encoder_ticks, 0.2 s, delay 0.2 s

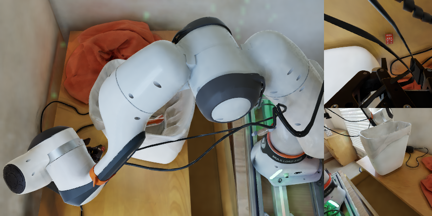R joints 8 39 9 -94 -36 101 149, 578 25 74, -26 -59 -76, 90 -42 3, 41. Camera 332 433 1022, 4 -51 -86, -100 -7 0
2135,2492,2151,980,1637,3193,3739,41

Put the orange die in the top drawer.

2143,2526,2150,1016,1659,3179,3739,41
